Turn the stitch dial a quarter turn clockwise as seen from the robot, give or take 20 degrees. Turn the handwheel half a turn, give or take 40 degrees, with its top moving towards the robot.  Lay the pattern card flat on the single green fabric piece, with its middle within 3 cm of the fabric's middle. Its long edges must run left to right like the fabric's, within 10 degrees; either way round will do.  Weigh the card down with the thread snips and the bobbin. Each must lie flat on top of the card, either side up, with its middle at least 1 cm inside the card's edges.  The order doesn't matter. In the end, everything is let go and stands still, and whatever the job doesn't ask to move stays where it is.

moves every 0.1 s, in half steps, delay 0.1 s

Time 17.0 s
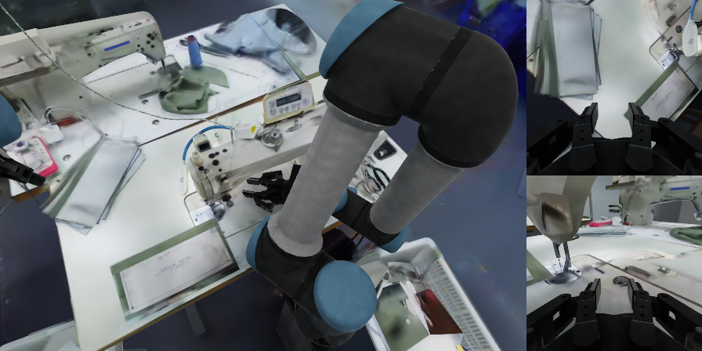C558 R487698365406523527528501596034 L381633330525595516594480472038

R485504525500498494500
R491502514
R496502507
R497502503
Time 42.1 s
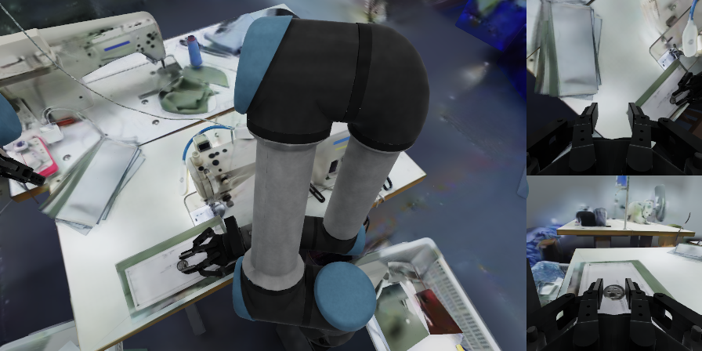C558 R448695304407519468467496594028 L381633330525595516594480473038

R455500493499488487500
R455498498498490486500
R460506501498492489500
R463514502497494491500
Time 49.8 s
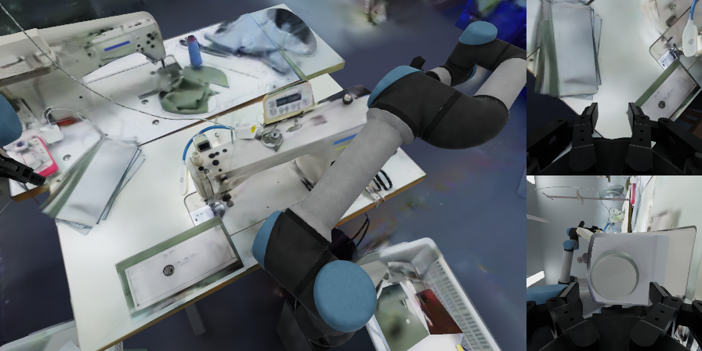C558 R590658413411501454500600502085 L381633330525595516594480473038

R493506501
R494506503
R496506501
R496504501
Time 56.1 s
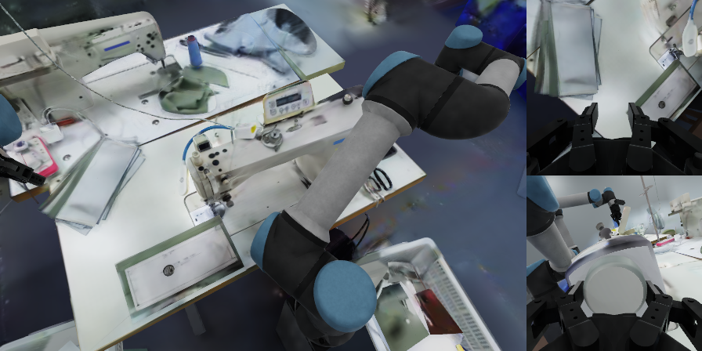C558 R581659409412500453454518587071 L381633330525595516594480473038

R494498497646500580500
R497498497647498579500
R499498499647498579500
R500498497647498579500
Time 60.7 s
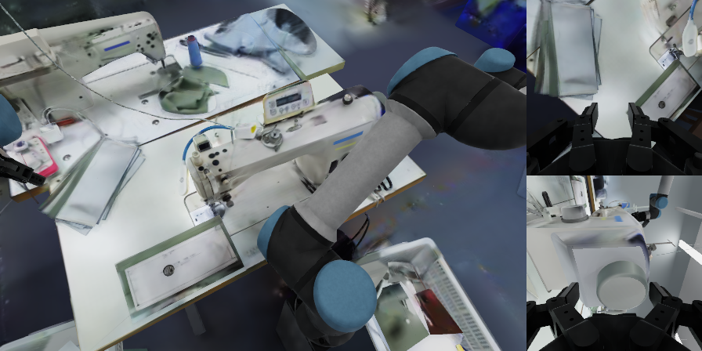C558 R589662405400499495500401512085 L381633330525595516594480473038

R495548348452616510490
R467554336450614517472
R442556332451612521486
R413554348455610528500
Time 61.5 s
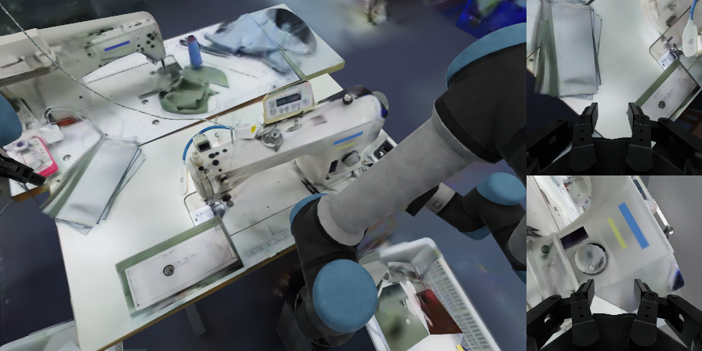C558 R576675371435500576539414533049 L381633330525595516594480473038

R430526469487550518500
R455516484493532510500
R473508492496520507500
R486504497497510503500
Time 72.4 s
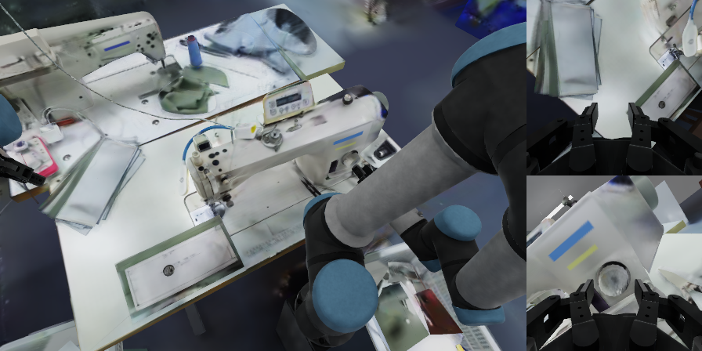C558 R568678366451501587570560539051 L381633330525595516594480473038

R420570441514460435487
R392594431517448416487
R382602435522446406487
R380602442525448403490
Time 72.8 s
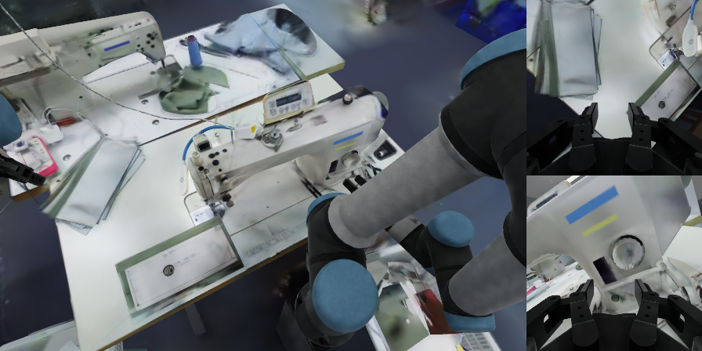C558 R559686359439511578576536554045 L381633330525595516594480473038

R400580460524458420493
R417560476522470436500
R444536487516480458500
R465520495509488475500
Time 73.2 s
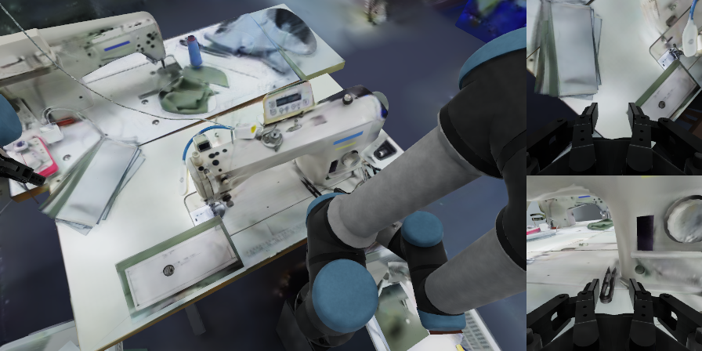C558 R548696354433525570573506568038 L381633330525595516594480473038

R479510498506494486500
R486504500503496494500
R492502500
R494500500
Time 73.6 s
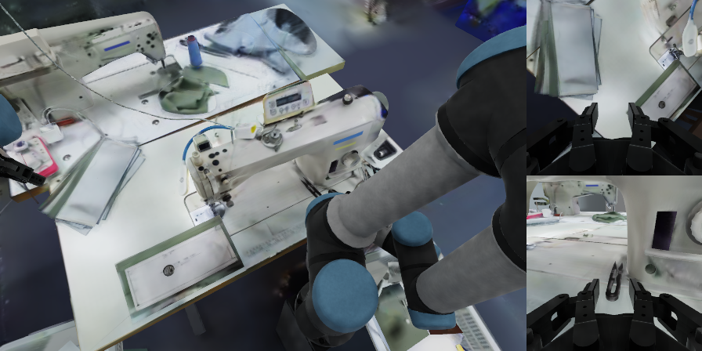C558 R546697354433527569572500570038 L381633330525595516594480473038

R494500500
R496500501
hold
hold
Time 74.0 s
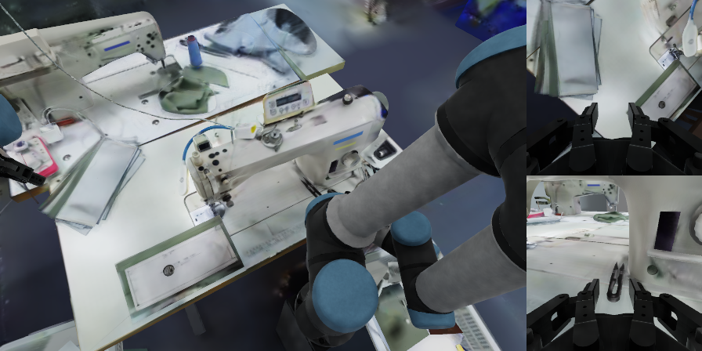C558 R545697354432527568571500570038 L381633330525595516594480473038

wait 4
R499500501
R497500503
R496502504
R494502505
R494502505
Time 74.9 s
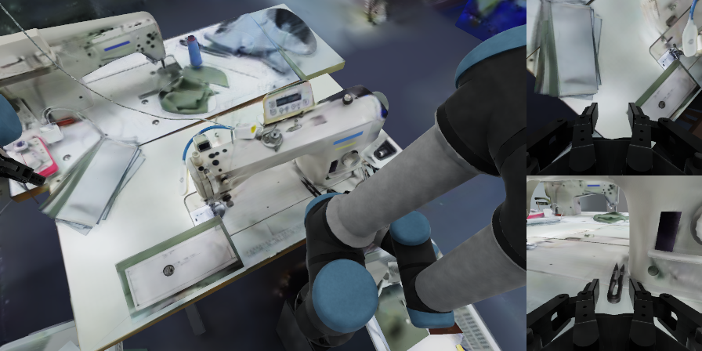C558 R545697355432527568571500570038 L381633330525595516594480473038

R494502505
R494502505
R494500505
R494500505
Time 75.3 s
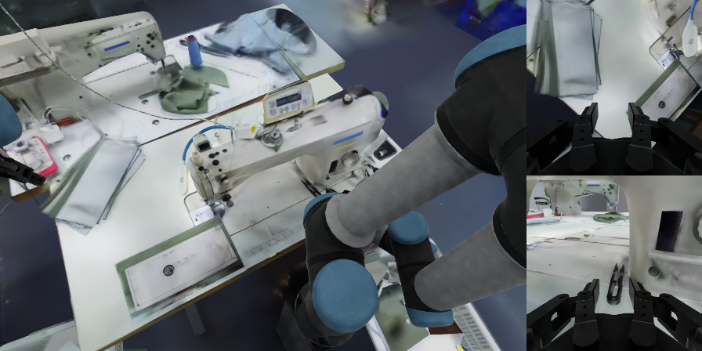C558 R544697355432527568571500570038 L381633330525595516594480473038

R493500507
R493502507
R494502505
R496504504
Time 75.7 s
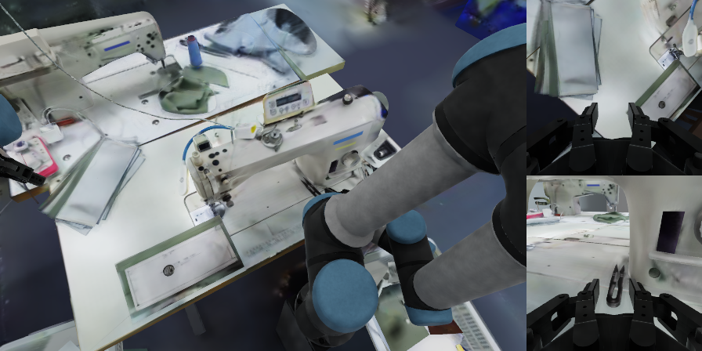C558 R543697356432527568571500570038 L381633330525595516594480473038

R494504503
R496506501
R496506501
R497508503
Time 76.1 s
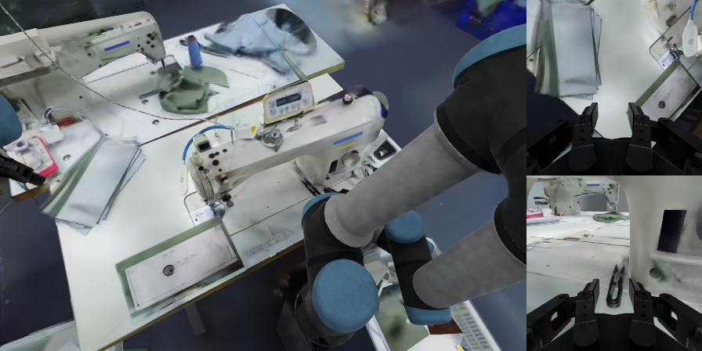C558 R543698356432527568571500570038 L381633330525595516594480473038

R499508501
R499506501
R499506501
R500504500
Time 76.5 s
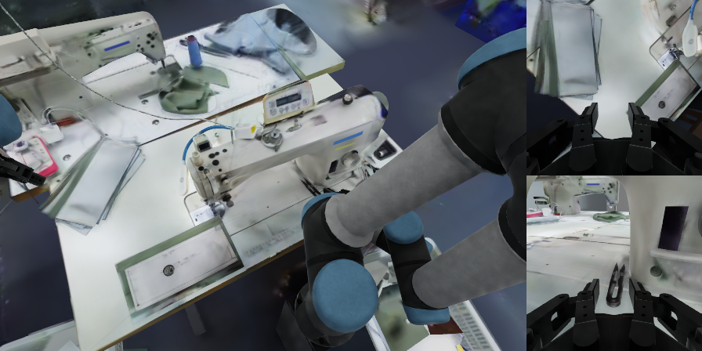C558 R543699357432527568571500570038 L381633330525595516594480473038

R500504500
hold
R499504499
R499504499
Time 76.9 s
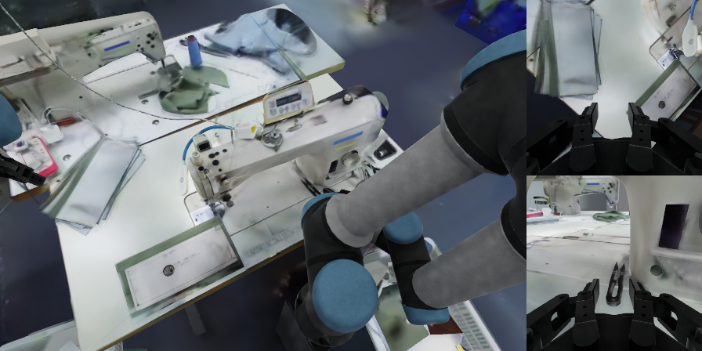C558 R543699357432527568571500570038 L381633330525595516594480473038

R499504499
R500504500
hold
R500504500
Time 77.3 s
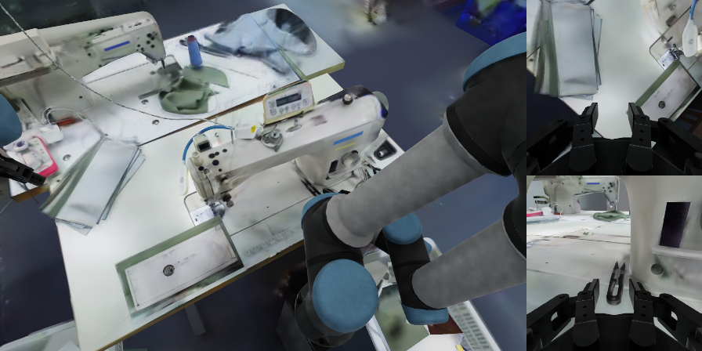C558 R543700357432527568571500570038 L381633330525595516594480473038

hold
R500500500
hold
R500498500
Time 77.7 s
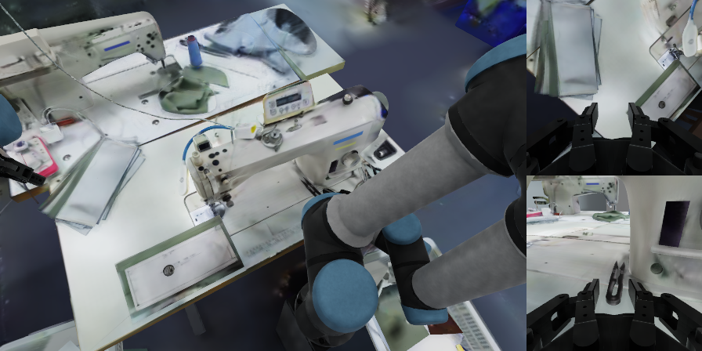C558 R543700357432527569571500570038 L381633330525595516594480473038

R500496500
hold
R501496499500500500463
R501496499500500500463
R501496499500500500463
hold
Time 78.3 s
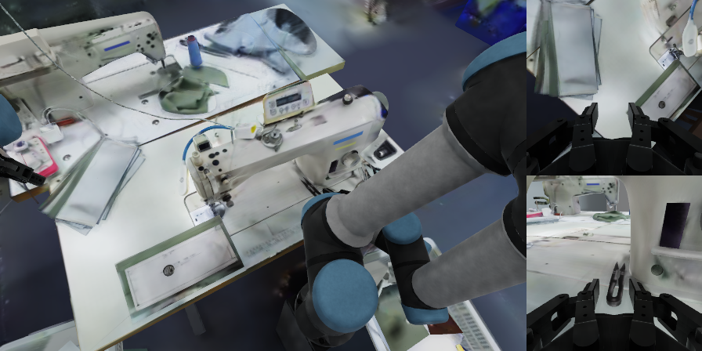C558 R542699357432527568571501570030 L381633330525595516594480473038

R503498500500500500470
R503500500500500500482
R503500500500500500482
R503502500500500500482
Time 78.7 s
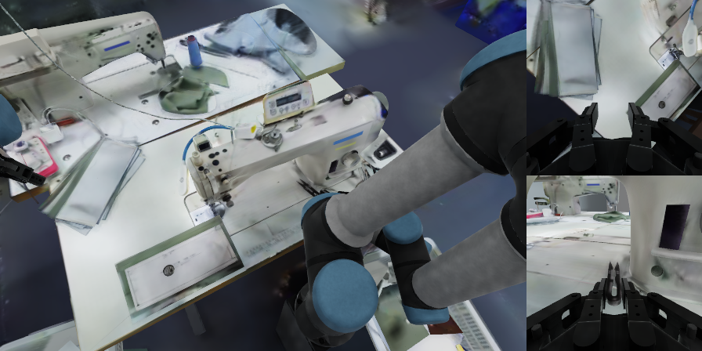C558 R542699357432527568571501570018 L381633330525595516594480473038

R500502500
hold
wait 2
R500492500
R500486500
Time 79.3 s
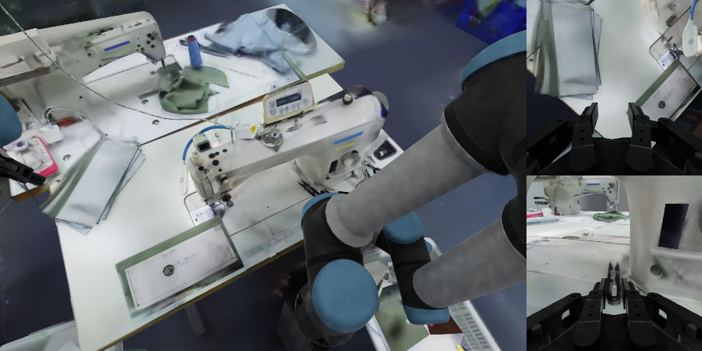C558 R543699357432527568571501570018 L381633330525595516594480473038

R500480494
R502478490500498500490
R478480485499488501490
R453482481497476503490
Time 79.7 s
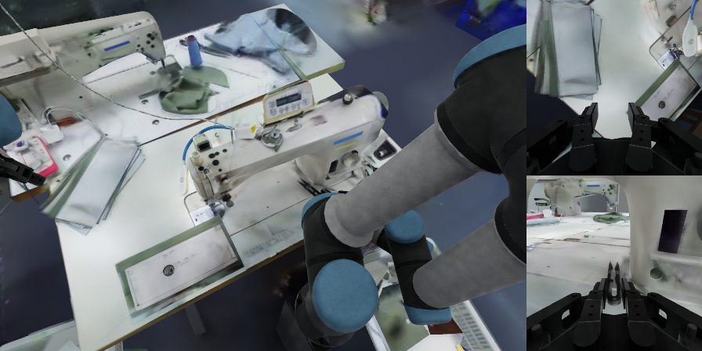C558 R543697356432527568571501571018 L381633330525595516594480473038

R403486473496458504490
R361490463493442507490
R328494447491428508490
R307494431491418508490
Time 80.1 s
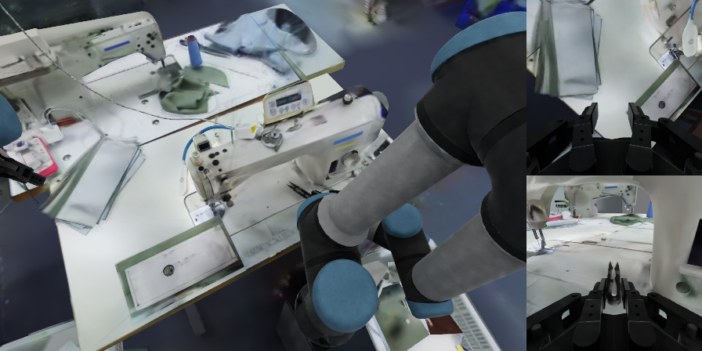C558 R530695353420526554557504582018 L381633330525595516594480473038

R299496414493412507490
R297496402496408504490
R297498391501408501490
R300498386506408497490
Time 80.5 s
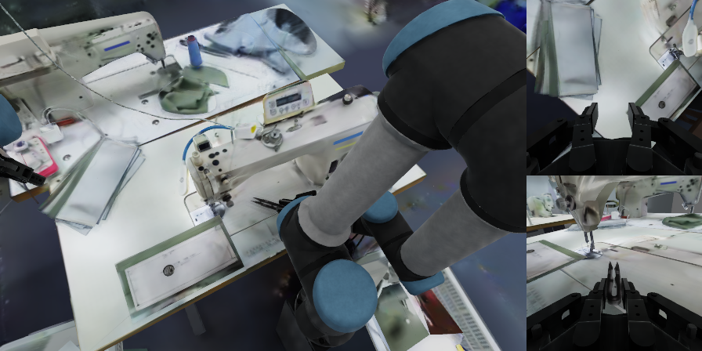C558 R509695345407525526528507596018 L381633330525595516594480473038

R313496382510414496490
R324494379513420496490
R348494387511432498490
R369496395510442499490
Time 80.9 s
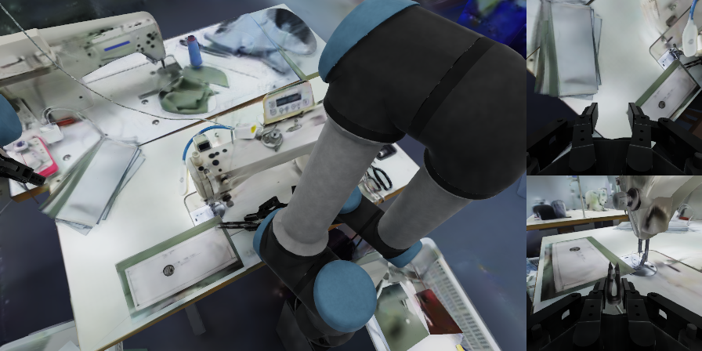C558 R484695330404526489489503599018 L381633330525595516594480473038

R398504414507456499490
R420512432504468499490
R444518451504480499490
R460522466501488499490
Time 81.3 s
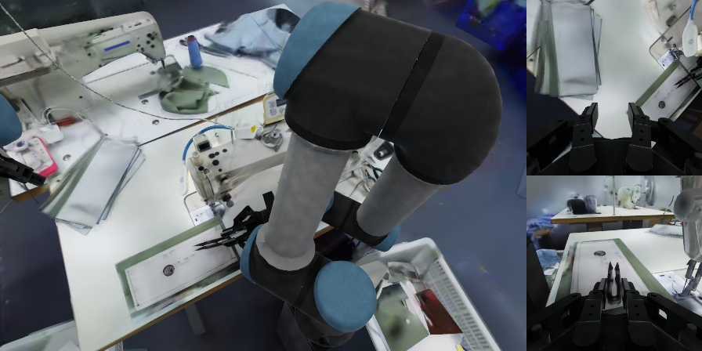C558 R473696320408528473472500596018 L381633330525595516594480473038

R474518478500494500490
R484512485
R489508491
R493504493
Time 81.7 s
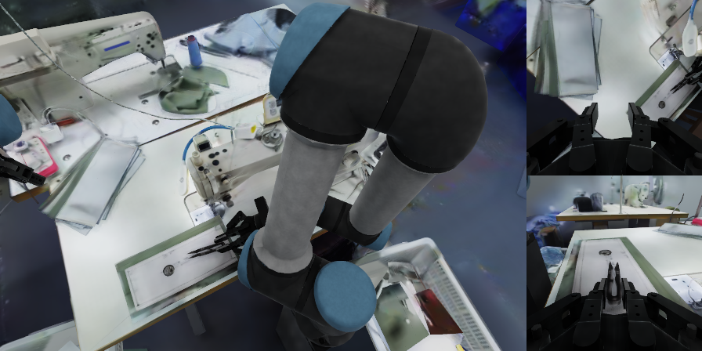C558 R470698318409528471469500595018 L381633330525595516594480473038

R496502496
R496500496
R497498497
hold
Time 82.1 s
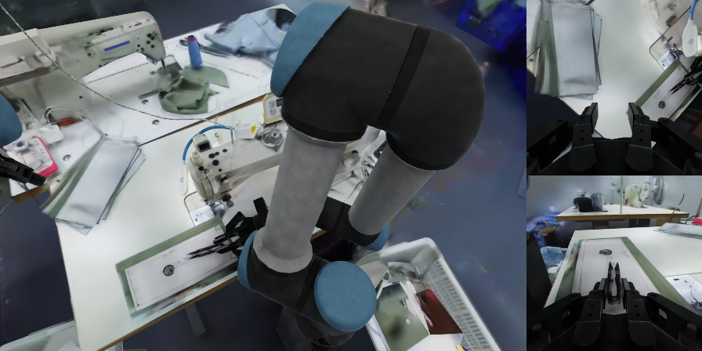C558 R469698318409528470469500595018 L381633330525595516594480473038

hold
hold
hold
hold
R500500500501500499516
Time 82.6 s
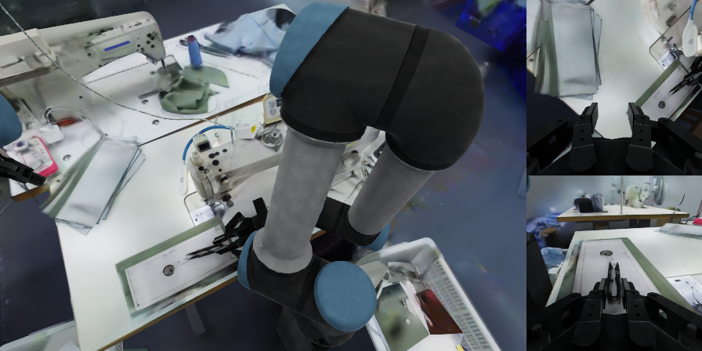C558 R469698317409527470469500595018 L381633330525595516594480473038

R500500500501500499516
R500500500500500500516
R500502500500500500516
R500502500500500500516
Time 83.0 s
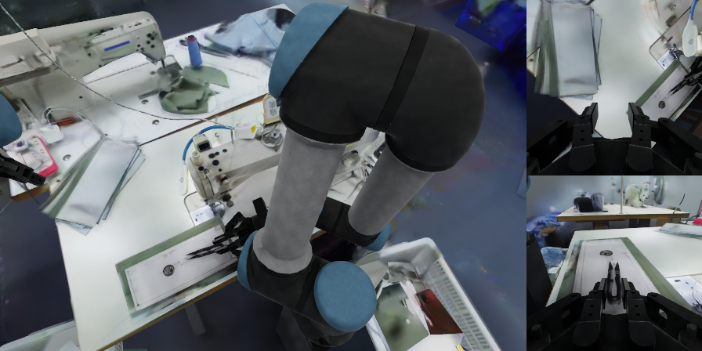C558 R469698317409528470469500595032 L381633330525595516594480473038

hold
hold
hold
hold
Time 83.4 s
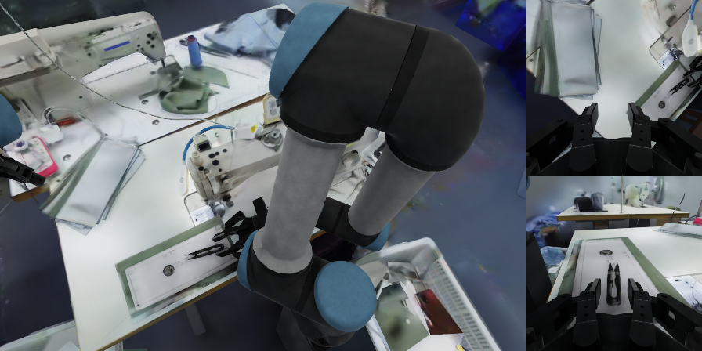C558 R469698317409528470469500595034 L381633330525595516594480473038

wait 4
R507490502
R513482505
R528460509
R543442517
R546440517
R543444517
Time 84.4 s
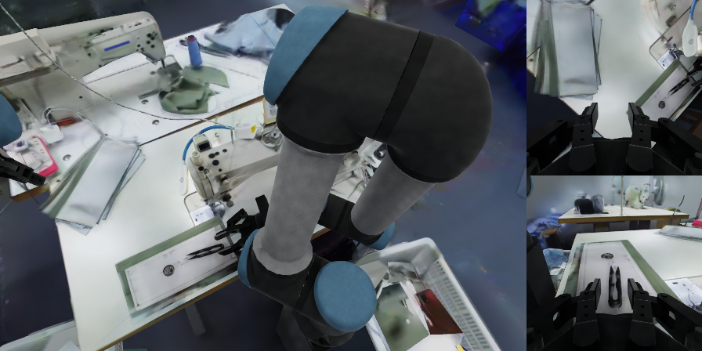C558 R472694318409528470469501595034 L381633330525595516594480473038

R534458512
R522474509
R514486506
R508492506
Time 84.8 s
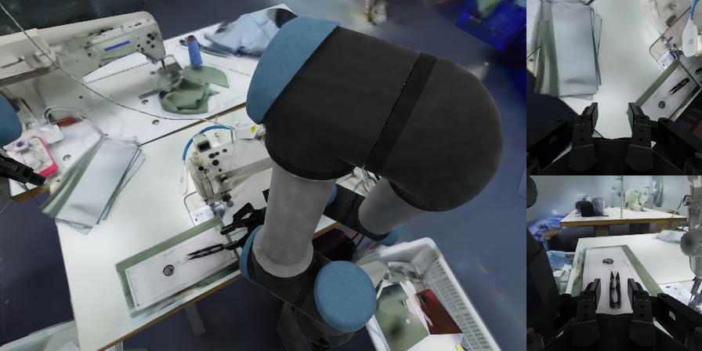C558 R476688319409527470469501595034 L381633330525595516594480473038

R505496506
R504498504
R504500504
R503500503
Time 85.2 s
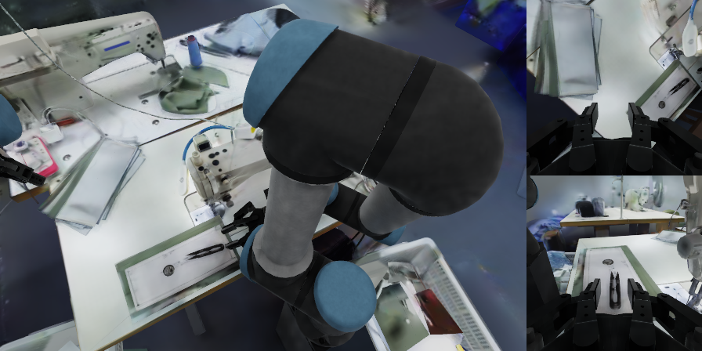C558 R476688319409528470469501595034 L381633330525595516594480473038

hold
hold
hold
hold
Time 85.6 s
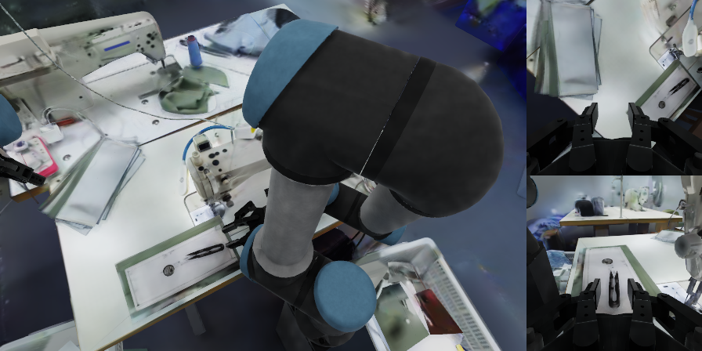C558 R476688320409528470469500595034 L381633330525595516594480473038

hold
hold
hold
hold
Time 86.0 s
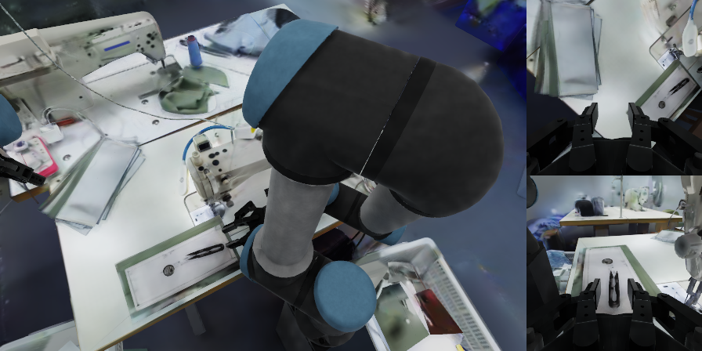C558 R476688320409528470469500595034 L381633330525595516594480473038

hold
hold
hold
hold
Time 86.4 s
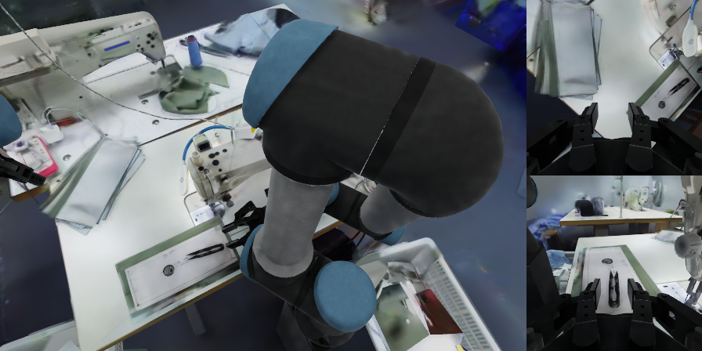C558 R477688320409528470469500595034 L381633330525595516594480473038

hold
hold
hold
hold
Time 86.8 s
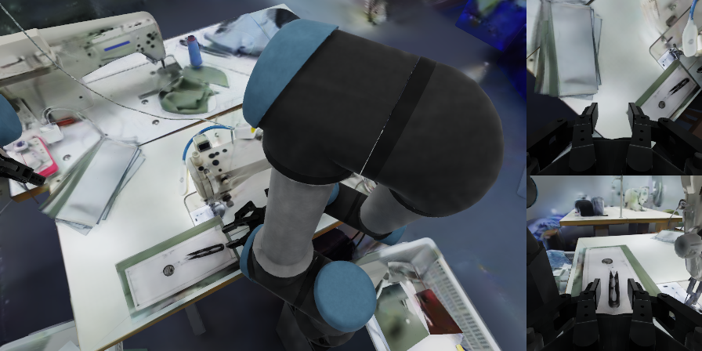C558 R476688320409528470469500595034 L381633330525595516594480473038

done
